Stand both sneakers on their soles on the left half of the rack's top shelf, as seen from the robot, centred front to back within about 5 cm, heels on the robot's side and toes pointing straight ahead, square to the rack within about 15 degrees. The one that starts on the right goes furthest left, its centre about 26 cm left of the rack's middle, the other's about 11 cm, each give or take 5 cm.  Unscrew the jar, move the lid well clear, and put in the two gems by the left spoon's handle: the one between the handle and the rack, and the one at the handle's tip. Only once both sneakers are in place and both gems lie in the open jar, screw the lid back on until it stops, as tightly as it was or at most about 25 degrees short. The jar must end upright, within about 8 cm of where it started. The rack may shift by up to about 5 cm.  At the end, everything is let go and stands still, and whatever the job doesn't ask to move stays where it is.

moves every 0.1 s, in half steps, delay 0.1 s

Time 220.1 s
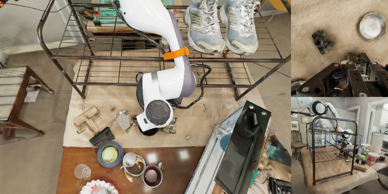C563 R522684317513594531592500462018e493559396

R500506504500500500484
R500506504500500500484
R500506504500500500484
R500506504
R500506504
R500506504
R500506504
R500484504
R500464504
R500426500
R499388497
R478354494
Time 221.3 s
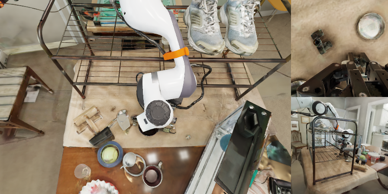C563 R523683316514594531592499462017e493558397

R456332495
R455364505
R425380508
R402398511
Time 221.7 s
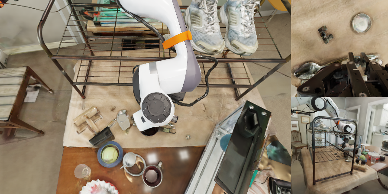C563 R520666311514595530592499461017e491550398

R389412512
R386418510503500502490
R393422510501498503490
R397434507500498504490
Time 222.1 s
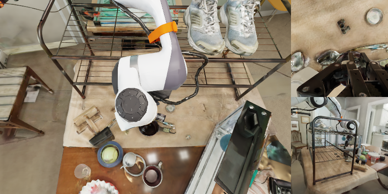C563 R506657309514594530592499461017e486546399

R399444508497498505490
R399452508496498507490
R403462509496498507490
R412468510496498507490
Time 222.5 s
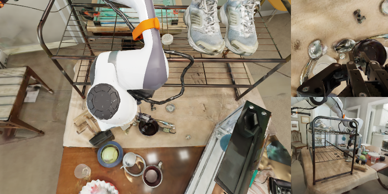C563 R492654307514595527592498461017e481544400

R424474510493498507490
R435476510493498507490
R448476513496498507490
R462482517498498508490
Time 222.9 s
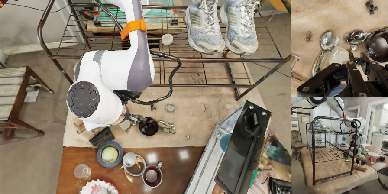C563 R483654306513596525592498461017e478544400

R471486517499498506490
R475490518499498506490
R475494518499498506490
R474496515499498506490
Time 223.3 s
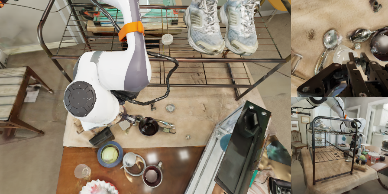C563 R481656306513596524592498461017e478544400

R474498515499498506490
R476494513499498506490
R478490513499498506490
R478486513500498504490
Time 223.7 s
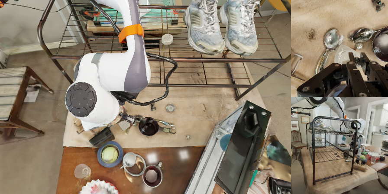C563 R480658306512596523592498461017e478544400

R478482513500498504490
R478482513500498504490
R478482513501498505490
R483482513
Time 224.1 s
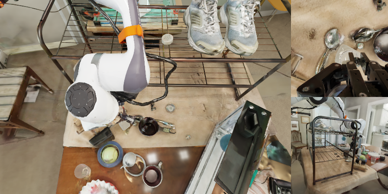C563 R480658306512596523592498461017e477544400

R488480512
R495482511
R499486509
R500492507
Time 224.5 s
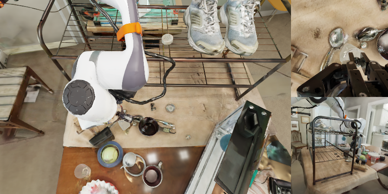C563 R478656307510597523592500461017e477543401

R501498505
hold
R500504500
hold
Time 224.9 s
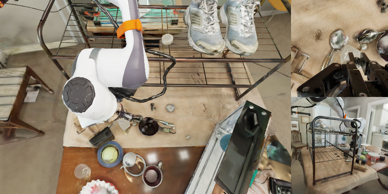C563 R478655308510597524592500462017e477541401

R500502496
R500502496
R500502496
R500502496
R500502496
R500502496
R500502496500500500531
R500502496500500500531
R500502496500500500531
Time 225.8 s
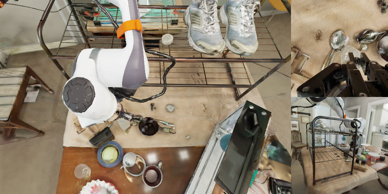C563 R478655308510597524592500462022e477541401

R500502496500500500521
R501502498500500500511
hold
hold
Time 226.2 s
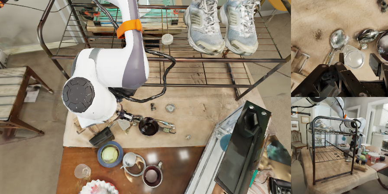C563 R478655308510597524592500462048e477541401

hold
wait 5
R505480499500504500500
R512460496500508500500
R534460490501522498500
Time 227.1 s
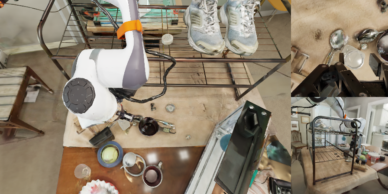C563 R478655307510597524592500461048e477542401

R555464487502534497500
R575478485503544495500
R583490483503550495500
R587498480503554495500
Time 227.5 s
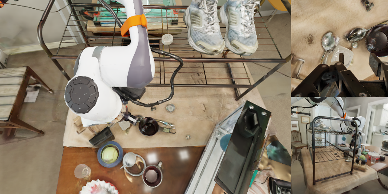C563 R484651305513596523585501448048e479542401

R585504477504554493500
R582510473503556495500
R580514469501556494500
R579516466501556494500
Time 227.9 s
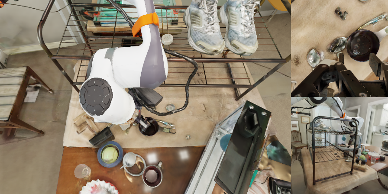C563 R497651303520596522569502428048e483543400

R580514465500556496500
R581516463500558496500
R581518463500558496500
R582530466500556496500
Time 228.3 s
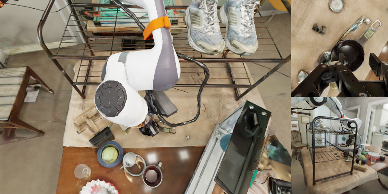C563 R509653299526595518548503412048e487545400

R581542467500552496500
R563542473499542495500
R553552478499534495500
R541556483498526496500
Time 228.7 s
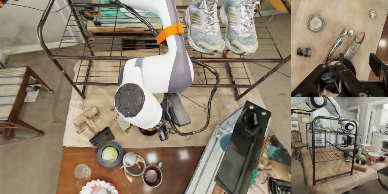C563 R521658297530594513528504404048e491548399

R533554485498522496500
R530550485498518496500
R523538486498514496500
R517530484498512496500
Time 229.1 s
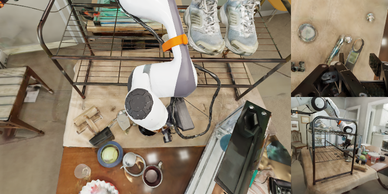C563 R526666297531594511521505402048e493552398

R512524484495510497500
R509522485495508497500
R510520487495508497500
R509520489498508496500
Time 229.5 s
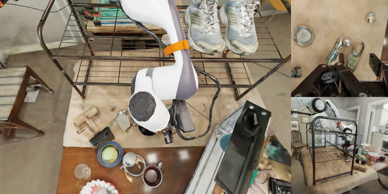C563 R528670296531594510519504402048e494555397

R509520489498508496500
R510520487498508496500
R507516488498508496500
R507510488495508497500
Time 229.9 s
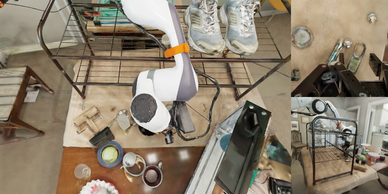C563 R529673297532594511519505402048e495557397

R506504487495506497500
R505500489495506497500
R504500490498506496500
R502500489498506496500
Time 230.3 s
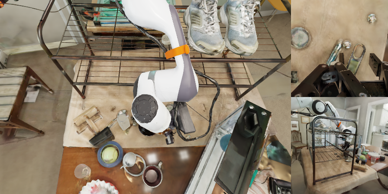C563 R530674296532594510519504402048e495558397

R501500491498506496500
R499502495
hold
hold
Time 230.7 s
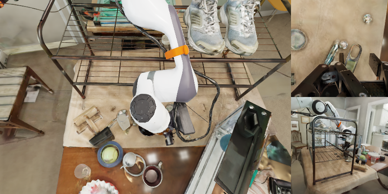C563 R530673295533594508516502401048e495558397

hold
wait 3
R506516501
R513530501
R516534500
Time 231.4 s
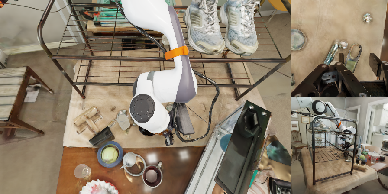C563 R530674295533594508516503401048e495559397

R519536495
R521532492
R520526486
R518522485
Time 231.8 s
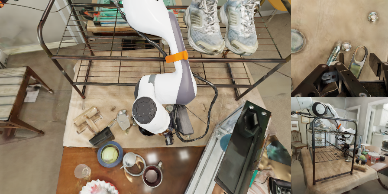C563 R531680296533594509516503401048e496562396

R518520485
R517520487
R517520487
R516516489
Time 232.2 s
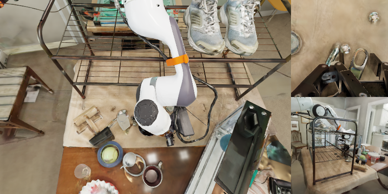C563 R532683296533594508516503401048e496565396

R515510488
R513506489
R511502490
R510500492
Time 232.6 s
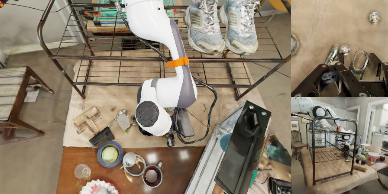C563 R533684295533594508516503401048e497567396

R510500492
R510500492
R509500494
R507500497
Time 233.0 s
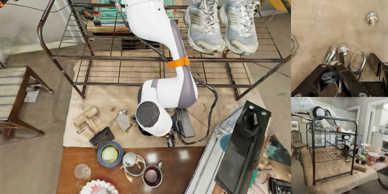C563 R533684294534594507516502401048e497568396

hold
hold
R497500505
R497500505
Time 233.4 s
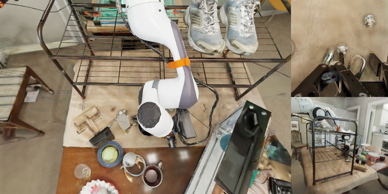C563 R534685294534594507515502401048e497569396

R497500505
R497500505
R496500502
R496500502
R496500502
R496500502
R496500502
R505500503
R517500503
R526500504
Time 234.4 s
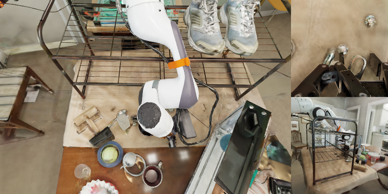C563 R534685294534594508516502401048e497570396

R536500506
R540500503
R540500503
R531500500
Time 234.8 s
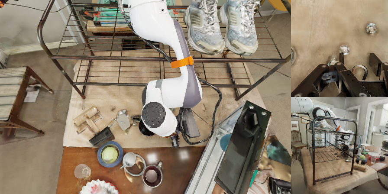C563 R538684295534594509516503401048e498570396

R518500497
R510500495
R504500493
R504480493
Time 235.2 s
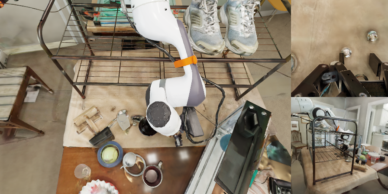C563 R541684296534594509516504401048e500569396

R504458493
R504436498497494501500
R504420505497486501500
R502432520499472502500
R502452532498462499500
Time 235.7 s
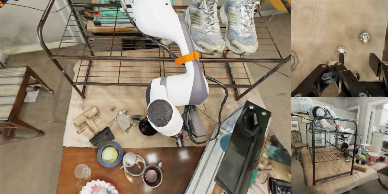C563 R541678294533594508519502402048e500567396

R501474533498466499500
R500490535498466499484
R497496536498464499484
R497494531499468497486
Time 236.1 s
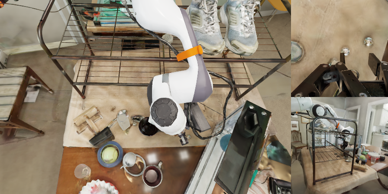C563 R541675296531594512533501406040e500564397

R499490528499470497500
R499488525499472497500
R500488519499478497500
R501486514499484497500
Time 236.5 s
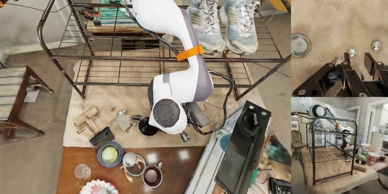C563 R541676299529594516545501411032e500564397

R503486511499490497500
R502486508499492497500
R502486508499494497500
R502486508499494497500
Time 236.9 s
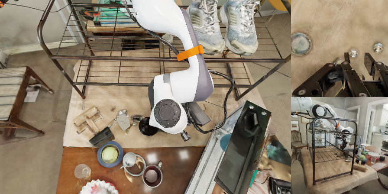C563 R541676300529594517548501412032e500564397

R499486509
R499490509
R499494509
R500498507
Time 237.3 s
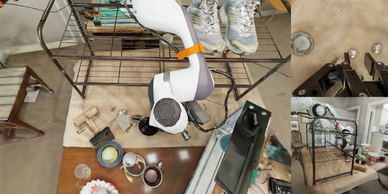C563 R541674300529594517550500413032e500562397

hold
hold
R502502497
R501502494
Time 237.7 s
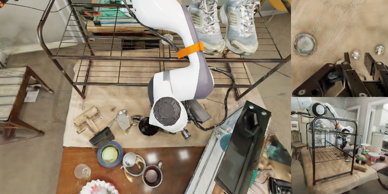C563 R541674302529594518550501414032e499561397

R501502494
R501502494
R501502494
R501502494
R501502494
R503502495
R502502497
hold
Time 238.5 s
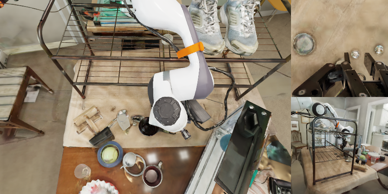C563 R541674301529594517550500413032e499561397

hold
R507520500
R512534500
R513540501
R514544499
R515542498
R513536494
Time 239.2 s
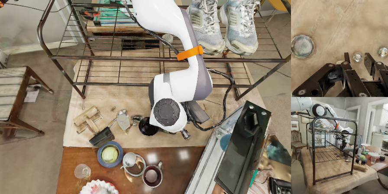C563 R542678302529594518550501413032e500563397

R512528491
R512526491
R512524491
R511526493
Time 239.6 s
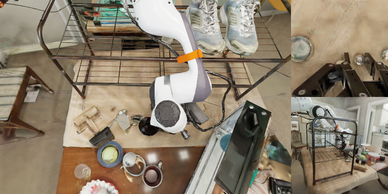C563 R543682303529594518550501413032e500566396

R511524493
R510520492
R508514491
R508510491
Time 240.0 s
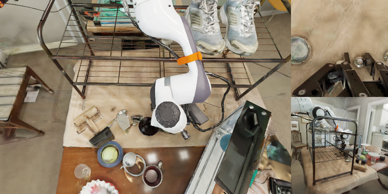C563 R543684303529594518550501413032e501568396

R508508491
R508508491
R506508494
R504506498
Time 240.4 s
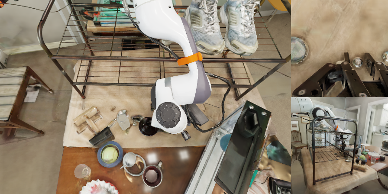C563 R544684302530594517550500413032e501569396

R502506501
R499506502
R498506503
R497506505
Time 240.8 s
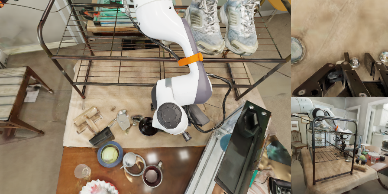C563 R544684301530594516550499413032e501570396

R497506505
R497506505
R497506505
R497506505
R497506505
R497506505502500501469
R497506505502500501469
